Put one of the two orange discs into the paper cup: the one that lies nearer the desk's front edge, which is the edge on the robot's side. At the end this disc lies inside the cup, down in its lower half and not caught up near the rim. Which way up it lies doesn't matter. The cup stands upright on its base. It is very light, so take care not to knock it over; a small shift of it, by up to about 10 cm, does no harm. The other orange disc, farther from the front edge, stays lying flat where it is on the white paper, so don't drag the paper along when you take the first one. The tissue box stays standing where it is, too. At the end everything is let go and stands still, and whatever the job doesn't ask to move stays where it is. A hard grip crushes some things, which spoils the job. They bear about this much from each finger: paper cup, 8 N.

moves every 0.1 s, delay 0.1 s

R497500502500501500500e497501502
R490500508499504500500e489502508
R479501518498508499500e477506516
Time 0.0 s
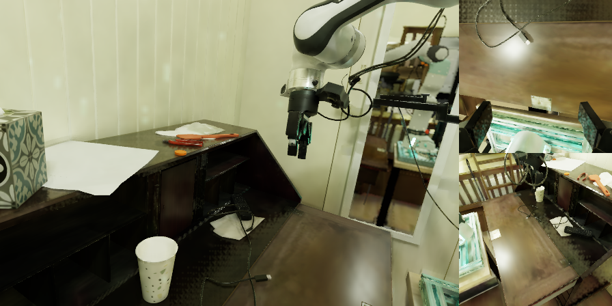C517 R548555421497594467550530581088e621449356

R464502530497513498500e460511524
R450504543498517496500e442517531
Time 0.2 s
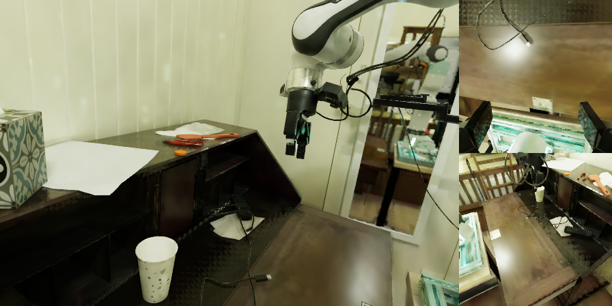C517 R546555423496594467553530579088e619449357

R438506551499520494500e426526533
R428506555501520491500e413534528
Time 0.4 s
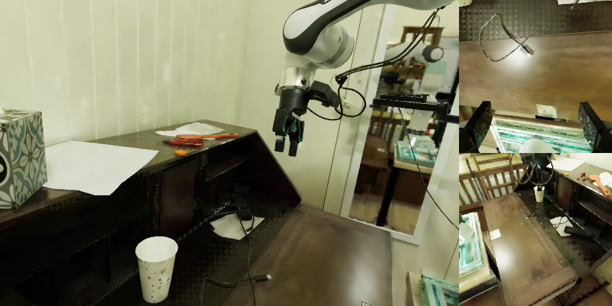C517 R540555428493594467559531574088e613451360

R418503553505519489500e404543519
R408498546509516488500e400551508
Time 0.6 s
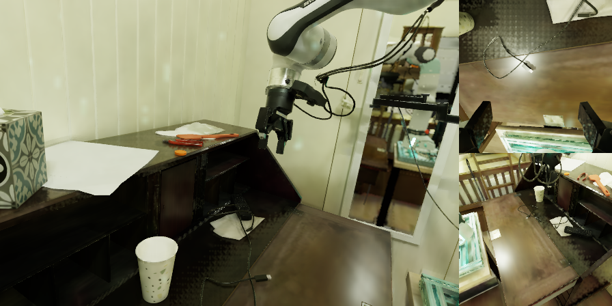C517 R531556435491594468568529568088e603454364

R400493534514513489500e401557496
R395489519517509489500e407562485
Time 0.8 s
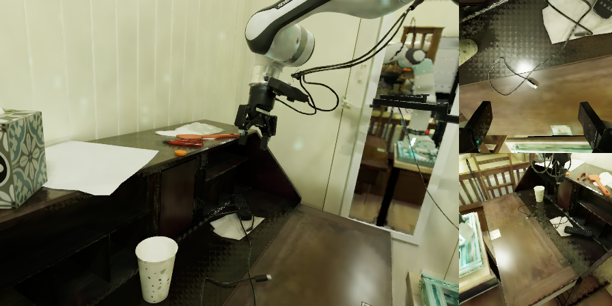C517 R518556442492596473574524563088e591460365

R394486502519504490500e416563476
R398485486520501491500e428562473
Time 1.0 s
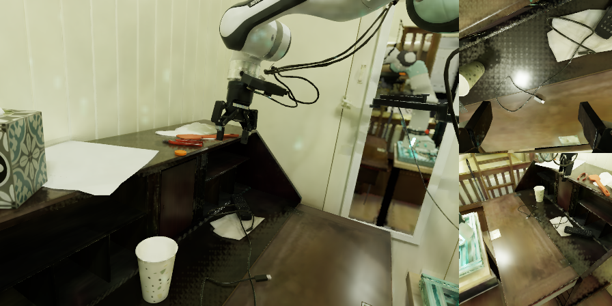C517 R503554444494598480578517561088e579467363

R409487476519498492500e441558473
R426490473516497493500e454550477
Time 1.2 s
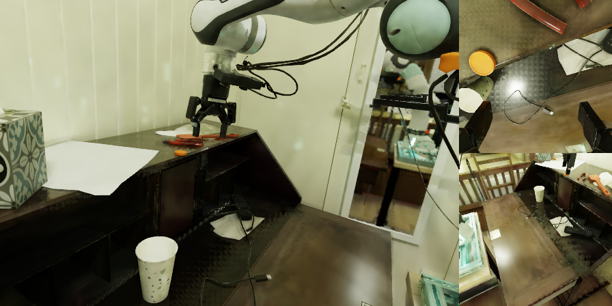C517 R488552440497599490578509562088e570474358

R450493481511498495500e468538486
R474496493507500496500e481526495
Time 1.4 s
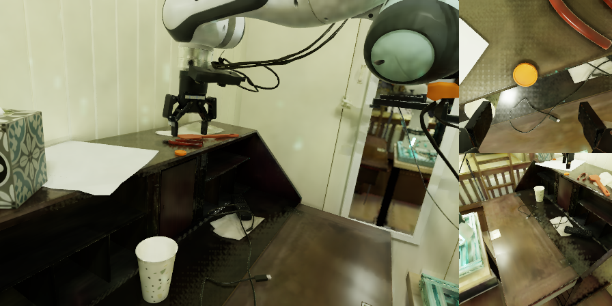C517 R476550435500600498576502565088e563480354

R491497503503502498500
R499496507
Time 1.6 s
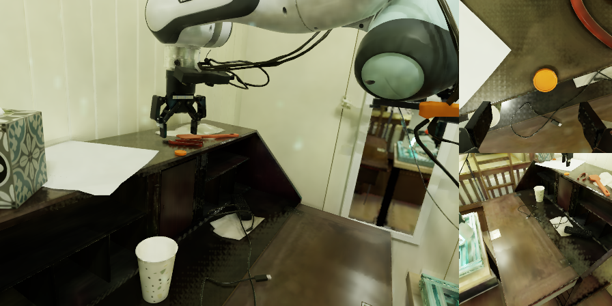C517 R471551433502600502575497566088e561484352

R501494505
R500494502
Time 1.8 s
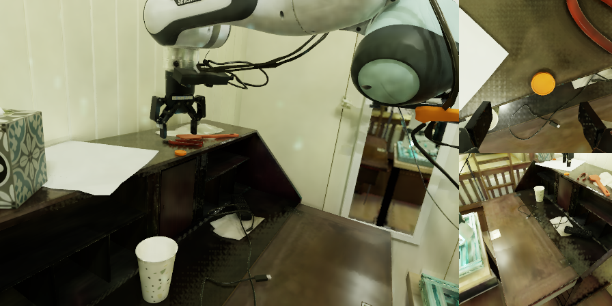C517 R472551434502600503575496565088e560484352

R499495501
R499497501
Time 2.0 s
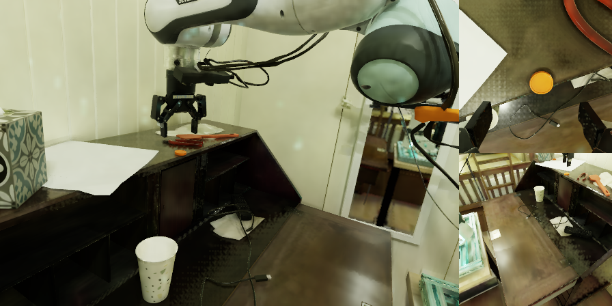C517 R472550434502600503576497565088e560484352

R499499501
hold
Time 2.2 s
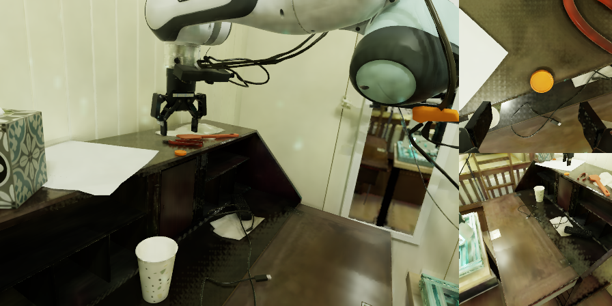C517 R472549434502600502576497564088e560485353

hold
hold
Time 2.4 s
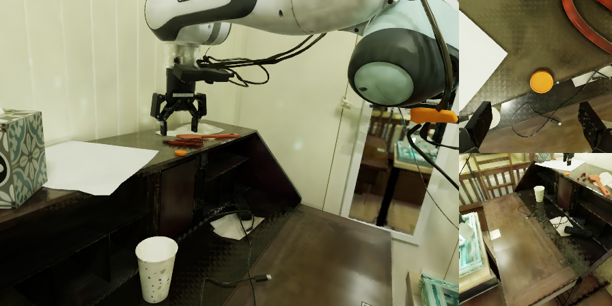C517 R472550434502600502577497564088e560485353

hold
hold
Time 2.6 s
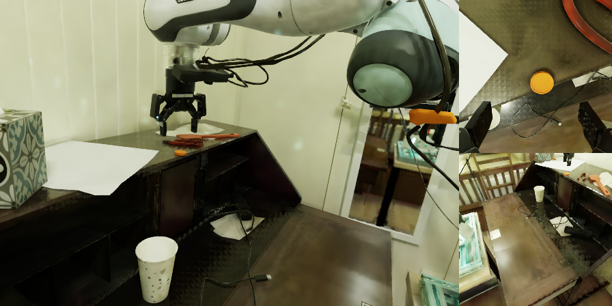C517 R471550434502600502577497564088e560485353

hold
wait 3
R501508502499499501475
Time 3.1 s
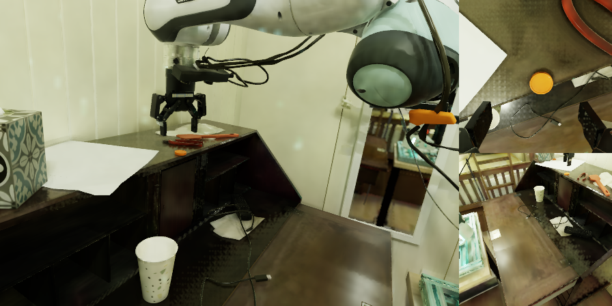C517 R471550434502600502577497564088e559485353

R503515504498499501475
R504520506498499502479
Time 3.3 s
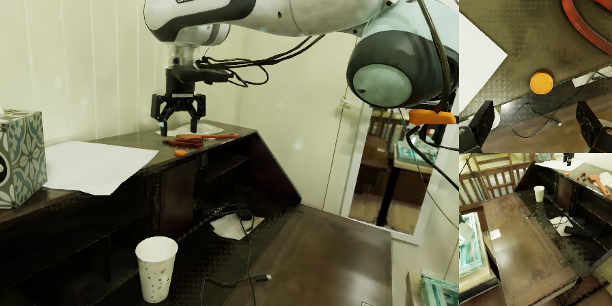C517 R471550434502600502577497564079e559486353

R504521506498499502489
R502520506499498502486
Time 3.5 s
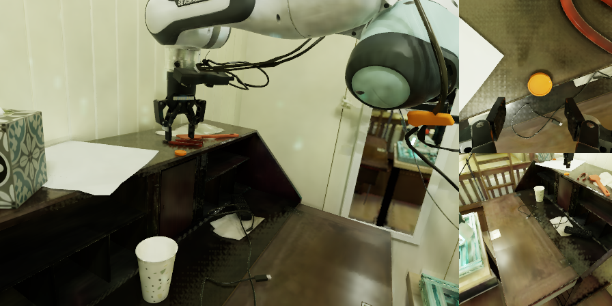C517 R472552435503600500578498563063e559486353

R500518505500497503487
R498516504501497503490
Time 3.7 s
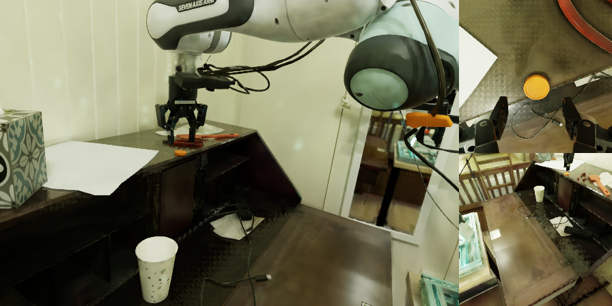C517 R473554435503600499578498562055e559486354

R498516504501497503500
R499514503501497502500
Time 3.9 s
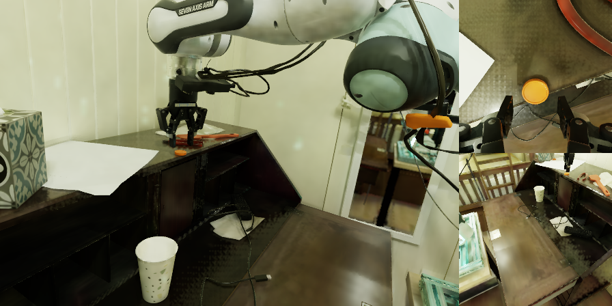C517 R473556436502600500578499562050e559487354

R499514502500497502500
R499513501500497502500
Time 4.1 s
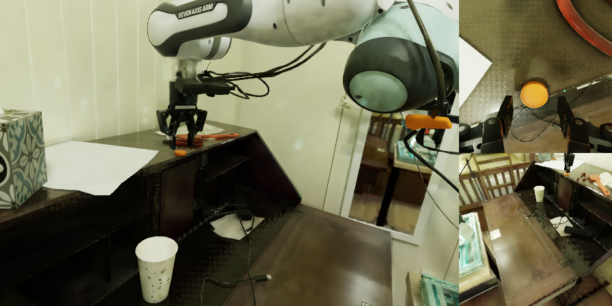C517 R473558436502600499578499562050e558487353

R498510501501497502500
R498508502501496502500
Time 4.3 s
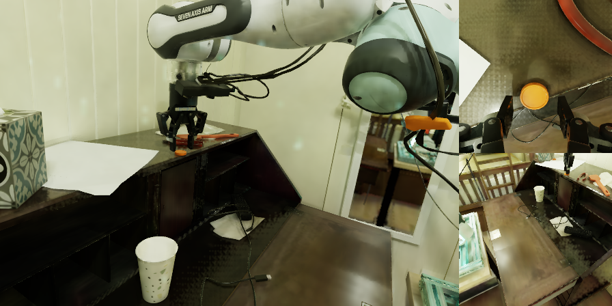C517 R473559436502600499578499562050e558487353

R498506502501496502500
R498506502501497503500
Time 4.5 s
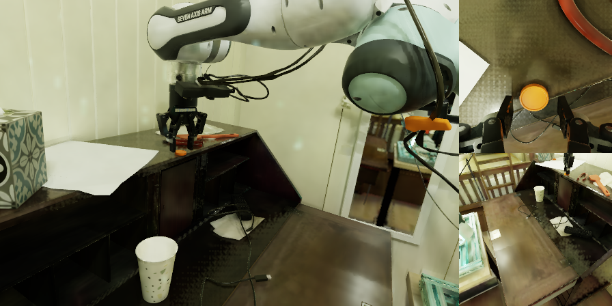C517 R473559436503600499578499562050e558488353

R498505502501497503500
R498505501501497502500
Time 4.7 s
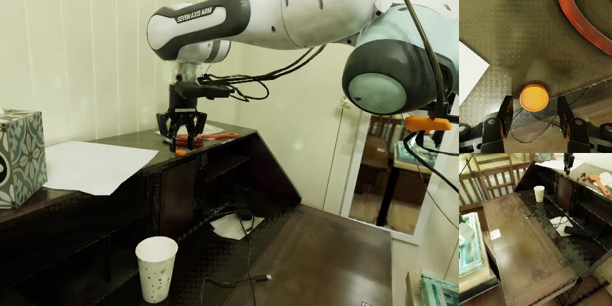C517 R473559437502600500578499562050e558488353

R499504499500497502500
R500502498
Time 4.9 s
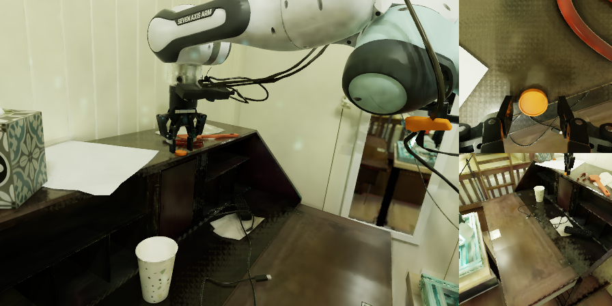C517 R473560437501600500577499563050e558488353

R500500497
R501498497
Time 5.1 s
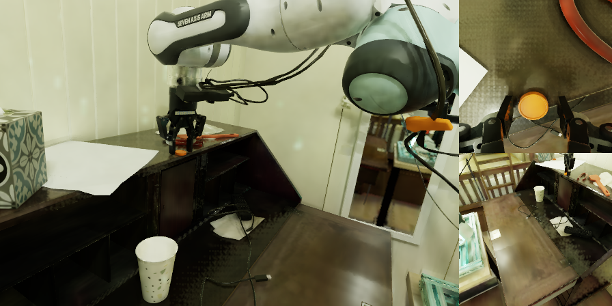C517 R473561437501600501577499564050e558488353

R501497496
R501496497
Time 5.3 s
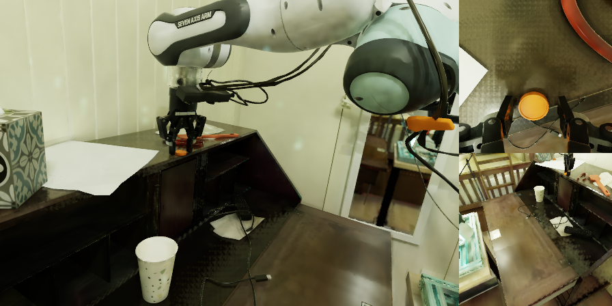C517 R473561437501600501576499565050e558487353

R501497499
hold
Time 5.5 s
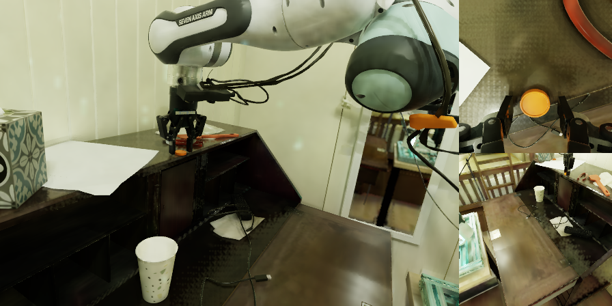C517 R473561437500600500576500565050e559487352

hold
hold
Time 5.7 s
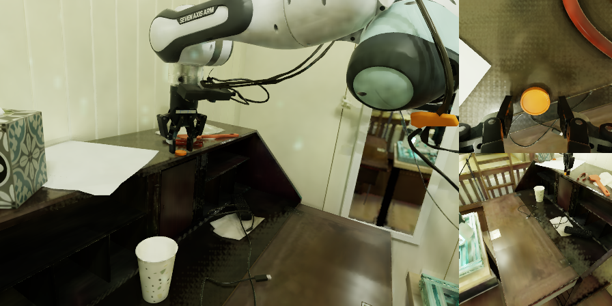C517 R473560436500600500576501564050e559486352

hold
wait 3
R500501502501500499460
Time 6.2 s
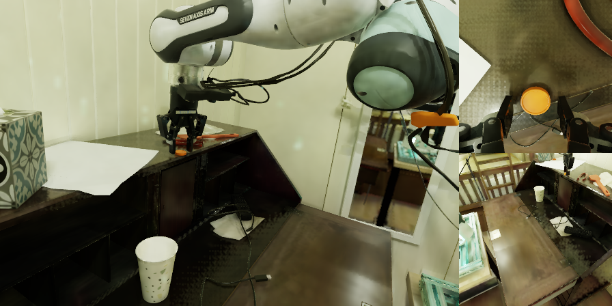C517 R473560436500600499576501565050e559486352

R500501502501500499460
R500501502501500499460
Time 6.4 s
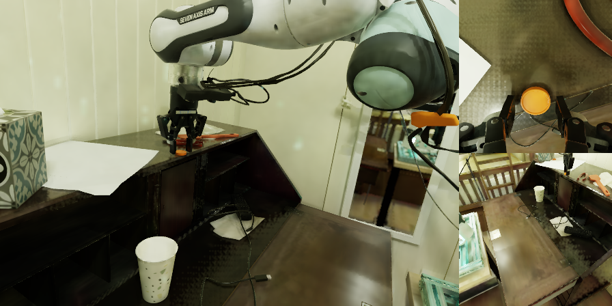C517 R473560436500600499576501565041e559486352

R500501502501500499464
R500501502501500499470
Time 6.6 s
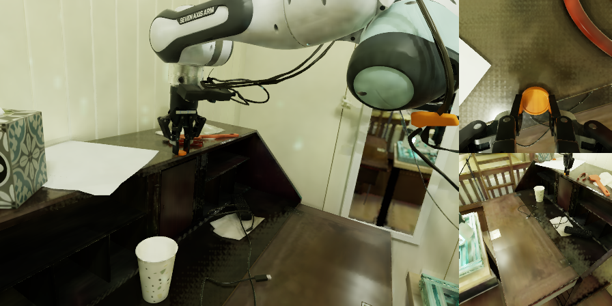C517 R473560436500600499576501565029e559486352

R500501502501500499470
R500501502501500499470
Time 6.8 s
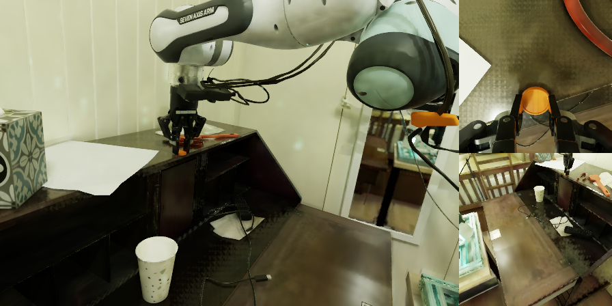C517 R473560436500600499576501565029e559486352

hold
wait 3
R500494498500499500490
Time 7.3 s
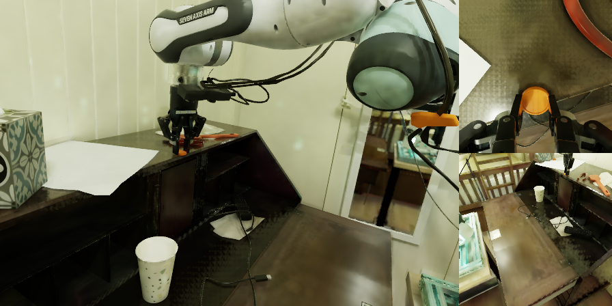C517 R473560436500600500576500565029e559486352

R500488495500497500490
R500484482500496500490
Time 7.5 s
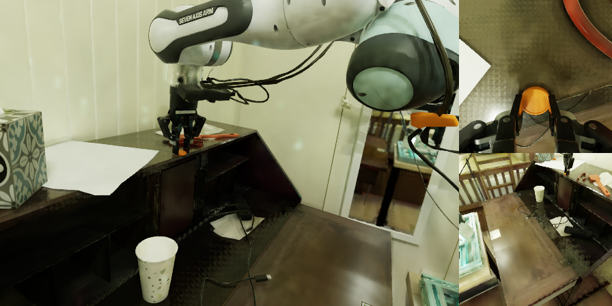C517 R473560436500600500576500565029e559486352

R500481468500495501490
R502482454499495501490
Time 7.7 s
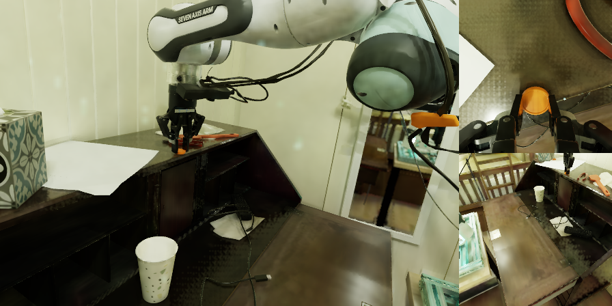C517 R472559436500600502575499566029e559486352

R505484445499495501490
R508488445498496502490
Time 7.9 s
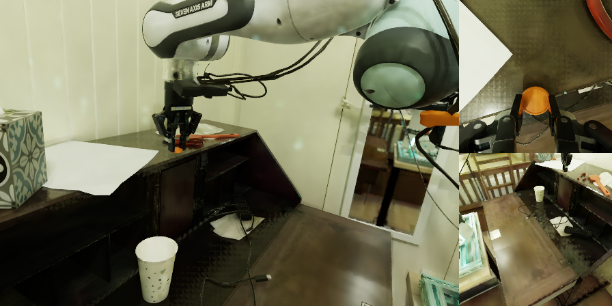C517 R471557430501600503573498569029e560485348

R510493445498497502490
R512497445497498502490
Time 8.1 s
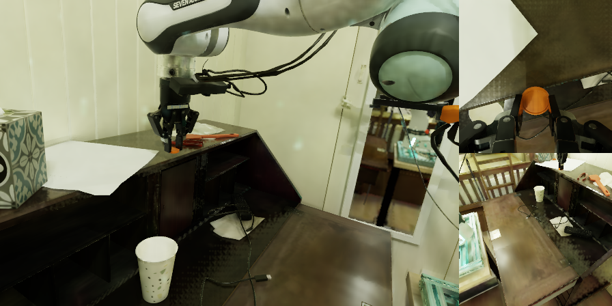C517 R470555422501600504570497571029e561482343

R512500448497498502490
R512503447497499502490
